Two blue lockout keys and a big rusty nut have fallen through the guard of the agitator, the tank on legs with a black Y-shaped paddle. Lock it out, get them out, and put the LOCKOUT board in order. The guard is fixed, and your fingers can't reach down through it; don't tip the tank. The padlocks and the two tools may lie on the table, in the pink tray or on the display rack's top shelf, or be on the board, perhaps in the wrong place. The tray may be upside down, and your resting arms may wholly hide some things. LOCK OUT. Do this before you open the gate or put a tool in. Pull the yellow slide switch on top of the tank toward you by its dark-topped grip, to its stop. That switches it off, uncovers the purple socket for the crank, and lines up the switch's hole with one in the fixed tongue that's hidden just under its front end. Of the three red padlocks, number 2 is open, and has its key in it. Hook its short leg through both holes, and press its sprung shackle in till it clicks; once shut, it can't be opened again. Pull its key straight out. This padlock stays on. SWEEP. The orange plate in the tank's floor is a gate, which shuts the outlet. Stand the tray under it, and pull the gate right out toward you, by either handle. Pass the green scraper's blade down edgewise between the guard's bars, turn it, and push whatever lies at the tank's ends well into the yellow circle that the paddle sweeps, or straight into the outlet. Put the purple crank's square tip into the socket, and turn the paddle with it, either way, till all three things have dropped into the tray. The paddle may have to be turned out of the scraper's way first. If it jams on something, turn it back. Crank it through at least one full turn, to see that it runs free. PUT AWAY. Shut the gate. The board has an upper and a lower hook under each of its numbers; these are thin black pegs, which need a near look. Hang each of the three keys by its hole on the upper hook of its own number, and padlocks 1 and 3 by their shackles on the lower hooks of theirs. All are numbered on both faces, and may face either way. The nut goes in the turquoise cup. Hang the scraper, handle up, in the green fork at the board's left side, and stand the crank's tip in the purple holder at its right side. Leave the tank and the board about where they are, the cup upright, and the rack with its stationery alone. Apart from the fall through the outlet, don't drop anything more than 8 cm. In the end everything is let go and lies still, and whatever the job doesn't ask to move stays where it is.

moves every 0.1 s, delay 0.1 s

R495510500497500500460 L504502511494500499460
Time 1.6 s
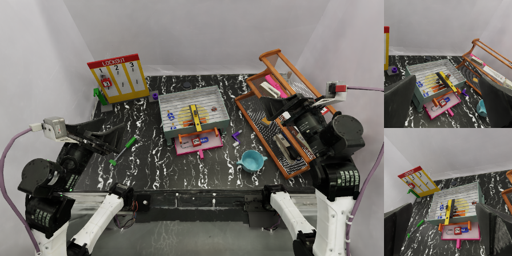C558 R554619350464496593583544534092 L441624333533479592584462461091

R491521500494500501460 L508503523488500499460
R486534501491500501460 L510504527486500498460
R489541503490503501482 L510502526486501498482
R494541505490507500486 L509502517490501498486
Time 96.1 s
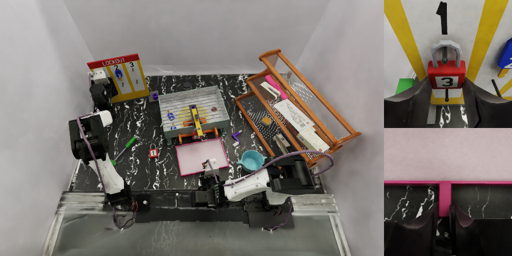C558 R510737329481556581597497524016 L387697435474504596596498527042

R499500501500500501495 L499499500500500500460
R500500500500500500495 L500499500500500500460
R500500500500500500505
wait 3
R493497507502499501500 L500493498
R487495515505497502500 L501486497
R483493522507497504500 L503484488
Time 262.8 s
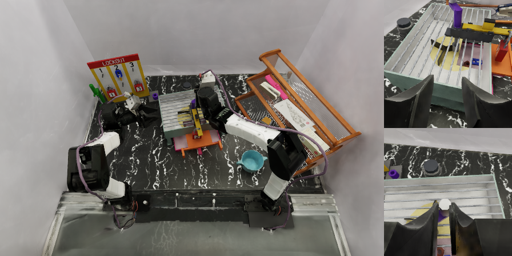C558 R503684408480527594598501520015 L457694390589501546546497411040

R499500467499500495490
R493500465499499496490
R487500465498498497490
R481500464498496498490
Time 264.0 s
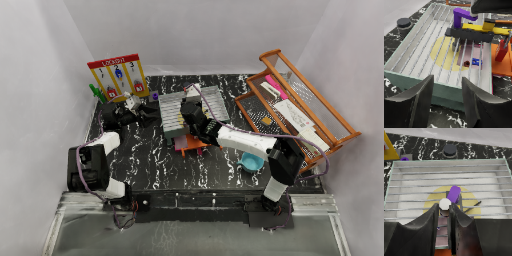C558 R489684394482527595598497519015 L457694390589501546546497411040

R484501508
R487501510
R491500514
R494500517
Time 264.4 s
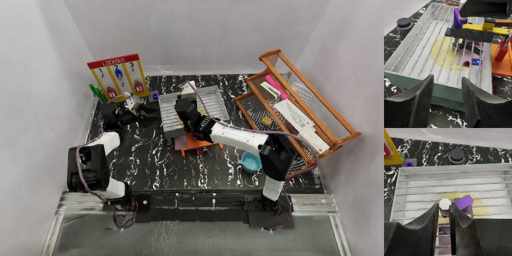C558 R485684398483527595598497518015 L457694390589501546546497411040

R498500519498498499490
R501500521498497498490
R506500522498497498490
R510500523499497497490
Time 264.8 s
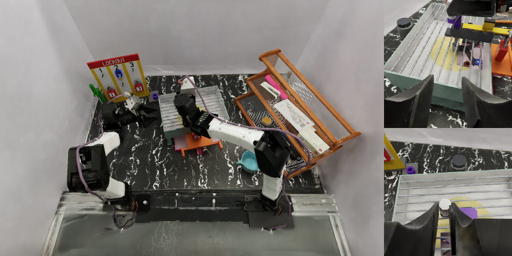C558 R484684404482527594598500519015 L457694390589501546546497411040

R515501522499498497490
R519501522499499496490
R524501520499499495490
R527501519500500494490
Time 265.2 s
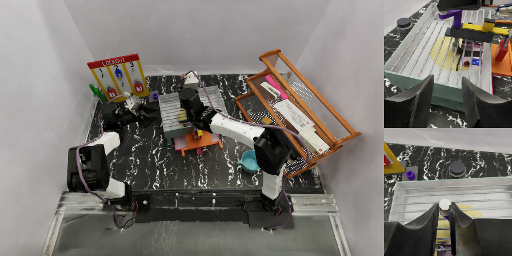C558 R487684409479528594598502521015 L457694390589501546546497411040

R530501514500500494490
R531501510500500495490
R530500503500500496490
R532499501500500496490
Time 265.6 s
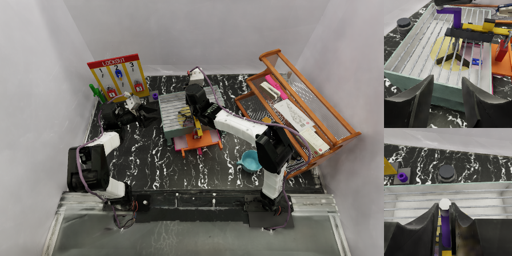C558 R492684413478528593598502522015 L457694390589501546546497411040

R533499496500501495490
R533499492500501494490
R531499487500502493490
R529499482499501493490
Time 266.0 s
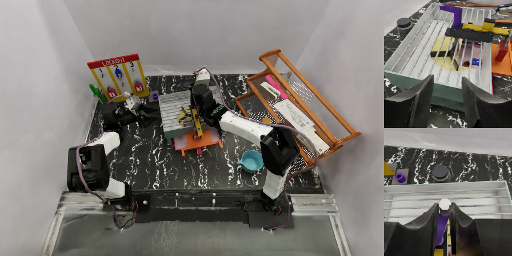C558 R498684412478527594598503522015 L457694390589501546546497411040

R523499477499501493490
R518499473499501494490
R511500472499500495490
R507499473499500495490
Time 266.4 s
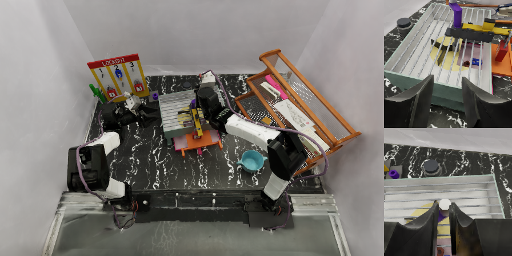C558 R503684408480527594598501520015 L457694390589501546546497411040

R503500475499500495490
R501500478498499496490
R501500478498498496490
R500500478498497497490
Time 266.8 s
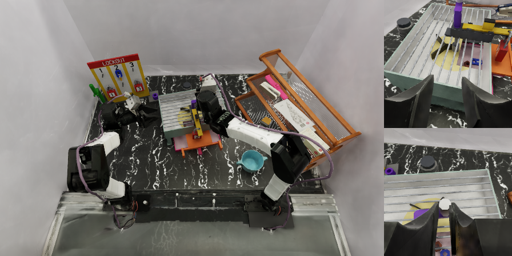C558 R504684405484527595598499517015 L457694390589501546546497411040

R500500477498497497490
R499500476498497497490
R499501479498497498490
R499501482498497498490
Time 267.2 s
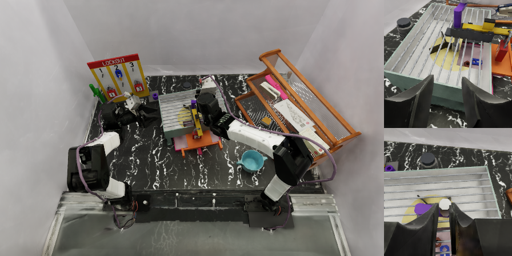C558 R504684402484527595598498517015 L457694390589501546546497411040

R499501485498497498490
R499501487498497498490
R499501487498497498490
R499501487498497498490
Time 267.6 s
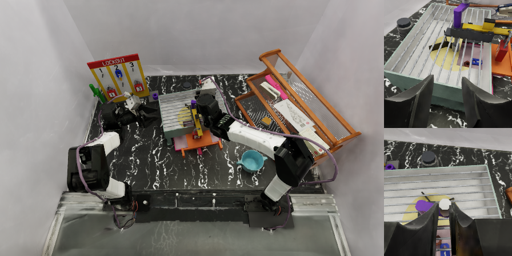C558 R504684401484527595598498518015 L457694390589501546546497411040

R500501488498497498490
R501501493
R503502498
R504502501
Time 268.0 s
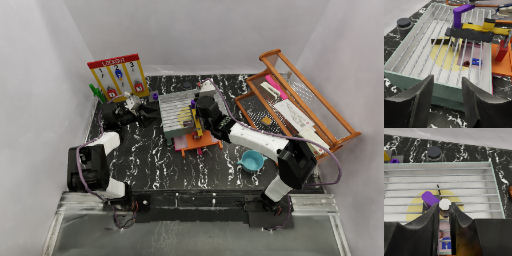C558 R503684398480528594598497522015 L457694390589501546546497411040

R504502502
R504502502
R504502502
R503502502
R503502501
R502502500
R502502500
R502502500
R502502500
R502502500
R502501500
R501501501
R501501501
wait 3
R501501500500501500521 L512497501494495500538
R501501500500501500521 L524495502488491501538
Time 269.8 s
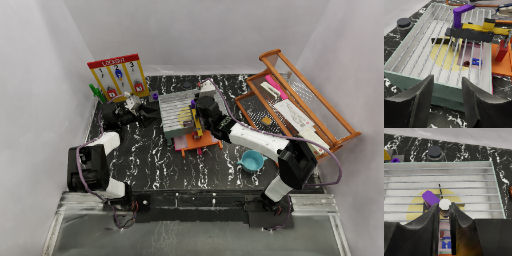C558 R503684398480529594598497522016 L457694390589501546546496411048

R501501500500501500520 L534493502482486503529
R499495502 L535488504480483504500
R500489492503501503500 L530487508479479507500
R502486481503501503500 L526491509478477509500
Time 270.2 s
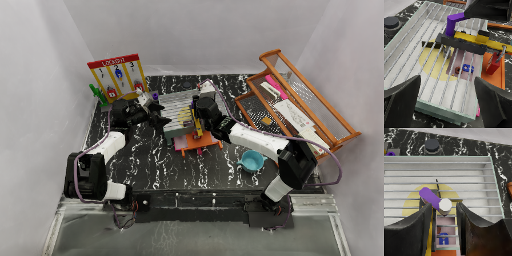C558 R504686397481532593598495521035 L470690389585511552553486416077

R507490468501500503500 L523496508478477511500
R511493459499499504500 L520497507479477513500
R509496466498499504500 L510499506484481511500
R514499467496499503500 L508500506487482512500
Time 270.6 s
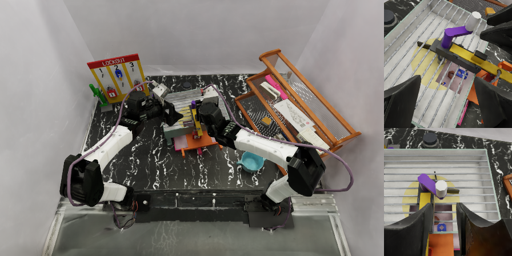C558 R508685387481532593597496522035 L480687389574529561567480428077

R517501467494499502500 L508504506488483512500
R520504463493499501500 L513502505488484513500
R521509461494499501500 L517496504491485513500
R519516462495499501500 L515494505493484514500
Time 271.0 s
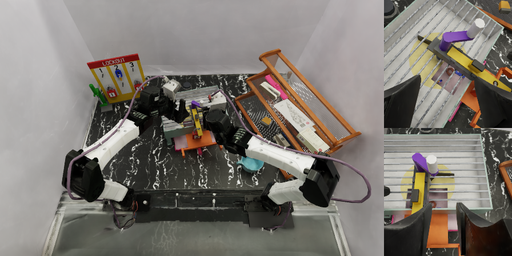C558 R514684377480536591597498523035 L486687389563543564576482438077

R518526465494499499500 L514496505495485515500
R516532468495500499500 L515497505496485516500
R513533472497500500500 L515497505497485517500
R512534474498500501500 L514496506498485516500
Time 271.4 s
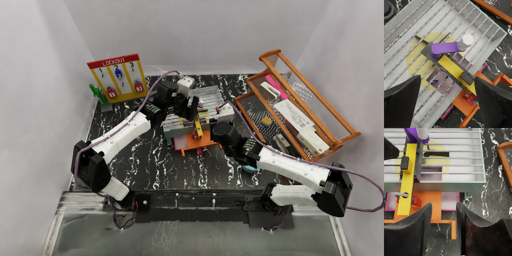C558 R521693367479541589597496524035 L493685390550554568583492445077

R510534476 L506496505499488512500
R508531479500501503500 L496497504500490507500
R505528482501501504500 L490498503500492504500
R500516489502501505500 L492495503501494501500
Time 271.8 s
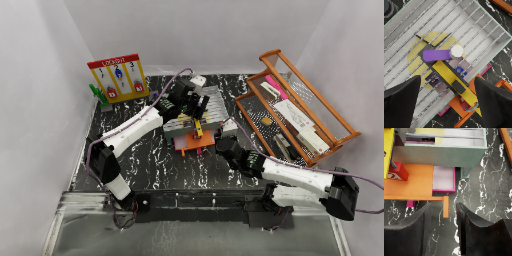C558 R526707358480545587596493526035 L496686390539560570587500451077

R498511492502502506500 L495493503502496500500
R496507494503502507500 L498492503502497499500
R497509493503501507500 L499492503502498499500
R497509494502501506500 L500492502
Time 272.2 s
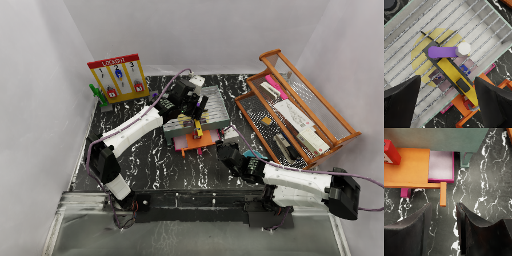C558 R528713355480546587596493526035 L495686390536560571589501454077

R496505496502501506500 L500494501
R495501497502501506500 L500497500
R495502497503501505500
R496503497502501505500
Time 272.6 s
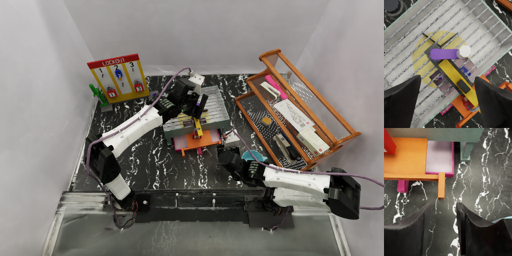C558 R529716353480546587597494525035 L495684391536560572589501454077

R495503497502501505500
R495501498502501505500
R494499499502501505500
R494497500502501505500
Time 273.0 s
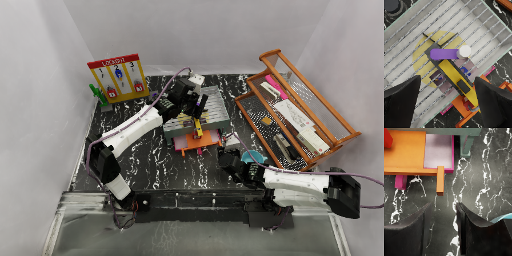C558 R529718352480546587597494525035 L495684391536560572589501454077

R494495501502501505500
R494496501502501504500
R494496501502501504500
R494496501502501504500
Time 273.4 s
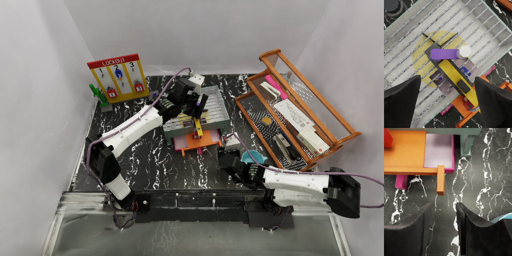C558 R529718352480545587597495525035 L495684391536560572589501454077

R495497500502500503500
R497498500
hold
hold
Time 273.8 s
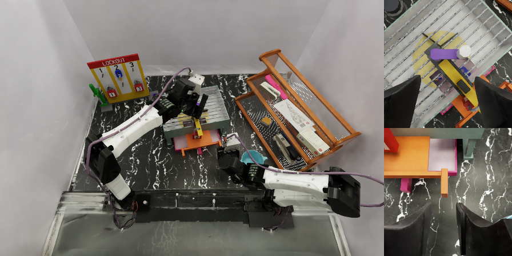C558 R527717353479543588597498524035 L495684391536559572589501454077

hold
hold
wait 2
R498506506 L505506507499501500500
R497510511 L509510514498502500500
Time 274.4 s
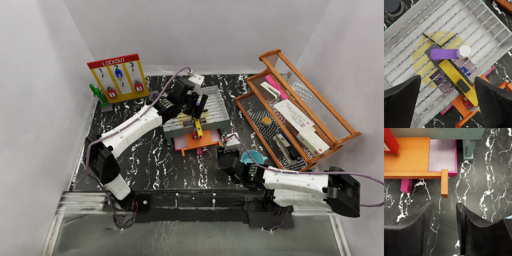C558 R527717353479543588597498524035 L495684391536559572589501454077

R496511513 L511512517498502500500
R495506514 L514515520498502500500
R492499513500498502500 L512515520
R491497512500497502500 L510512519
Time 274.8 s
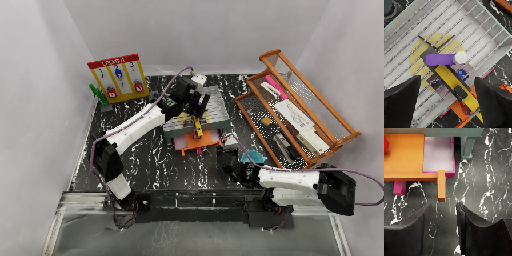C558 R527721356482543588597497522035 L498687393538561570588500453077

R492498510500497501500 L509508518
R492496509500496501500 L508506517
R492495507500497501500 L507505514
R493495506500497501500 L507506514
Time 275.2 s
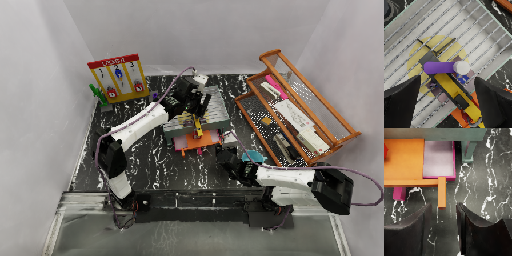C558 R527721358481543588597497522035 L499689395537561570588500453077

R494495504500497501500 L507507515
R494494504500497501500 L507508516
R494494503500497501500 L506507514
R495494503 L505505512
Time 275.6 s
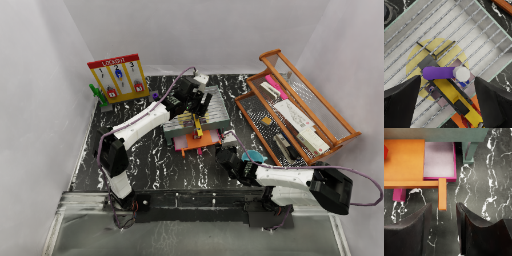C558 R527722359481544588597496523035 L500691397538561570588500453077

R495494503 L504503510
R495494502 L504502510
R495494502 L504503510
R496494502 L504503510
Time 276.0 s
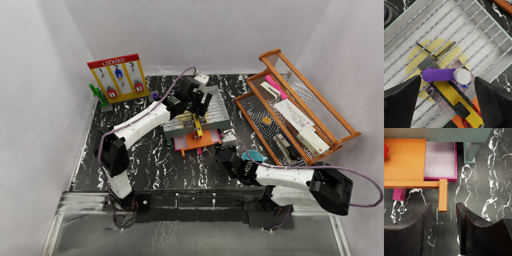C558 R526721359479544587597496525035 L500690397538561570588500453077

R498496501 L503503509
R499498501 L501503505
R500499500 L500501502
hold
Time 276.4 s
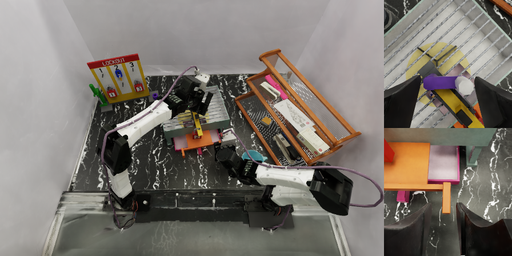C558 R525720359478544587597497525035 L501692399538561570588500453077

R501499500500501501465 L501499500500500500460
R501500500500501501465 L500499500500500500460
R501500500500501501476 L500500499500500500460
R499500499500500501491 L502500498499500499460
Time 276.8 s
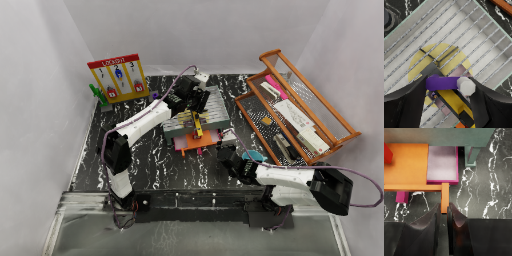C558 R526720359479543588597497525010 L500691400538561570588500453057

R499500499500500501491 L502500498499500499460
R499500499500500501491 L501500499500500499460
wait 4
R498500510 L500492499
R496500519 L500485499
R492499527 L500477499
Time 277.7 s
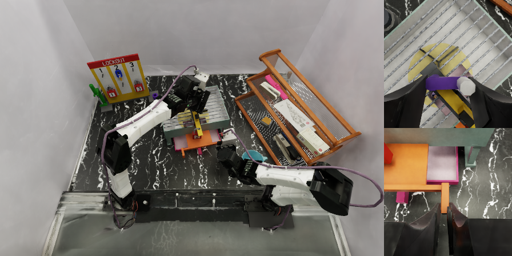C558 R525720360479543588597497524010 L500691400538561570588500452057

R491499532 L500471499
R491499533 L500471500
R491499532 L499474499
R492499527 L483488503496494503490
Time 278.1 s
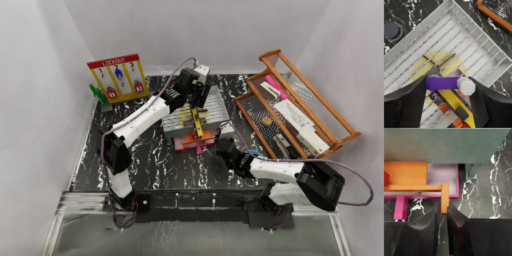C558 R523720370480544588597497524010 L501678402540555573588498452057

R493499522 L467499507493489505490
R494499517 L457506511493486505490
R495500514 L451509518493483505490
R495500513 L449510522494481505490
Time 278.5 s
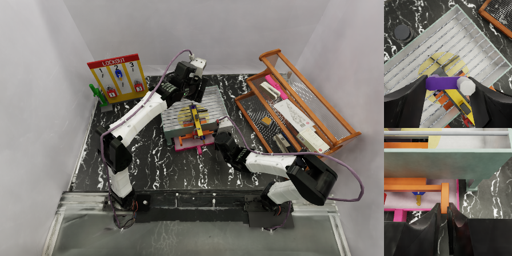C558 R522720375480544588597497524010 L495676404535558574591497460057

R495500512 L450508524495480504490
R496500510 L462508517496484504490
R497500507 L463509518497484504490
R497500505 L462510521497484504490
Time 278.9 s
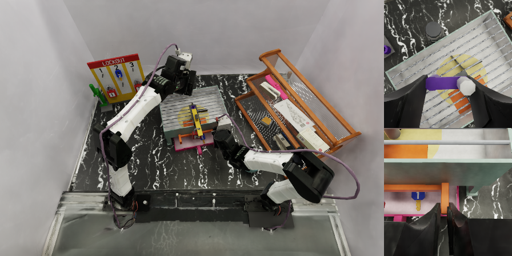C558 R522720377480544588597497524010 L483677411522560577597497474057

R497500504 L458509527497482504490
R497500504 L463509522497484504490
R497500504 L461510522497483504490
R497500504 L462512520496483504490
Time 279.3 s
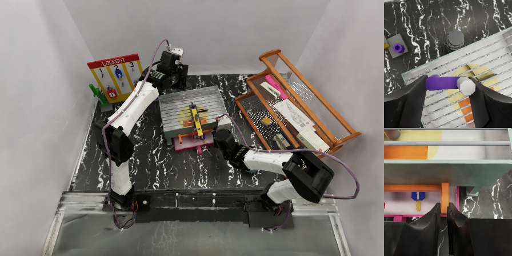C558 R522720377480544588597497524010 L475678419512560579599497488057

R498500503 L458511525497481503490
R498500504 L466511519497484503490
R498500504 L460513519496483504490
R498500504 L460513519496482504490
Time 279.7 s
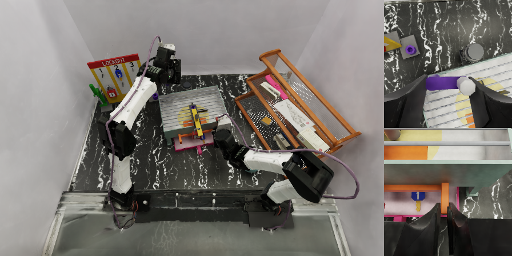C558 R522720377480544588597497524010 L467680426501560580600497501057

R498499504 L456512524497480504490
R498499504 L464512516497484504490
R498500504 L460517513496483504490
R498500504 L459520511496482504490
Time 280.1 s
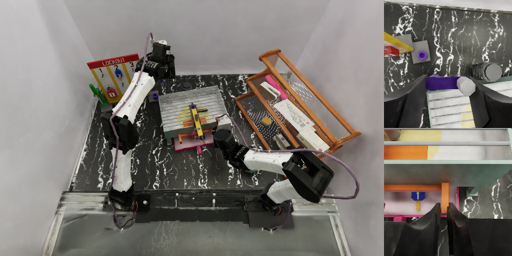C558 R522720377480544588597497524010 L458682434490560579599497515057

R498500504 L459518514497482504490
R498499504 L466530511497485504490
R498500504 L473541506496489504490
R498500504 L483539501497493504490
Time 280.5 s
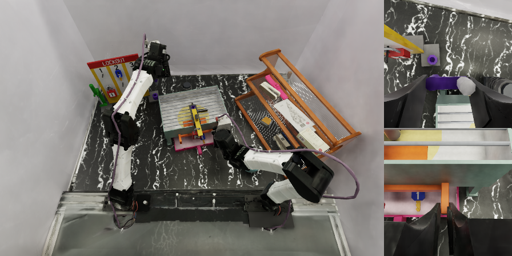C558 R522720377480544588597497524010 L451689438480561576596498527057

R498499504 L488540502498496503490
R498500504 L490530504502496502490
R498499504 L491525505503497502490
R498499504 L490521504503497502490
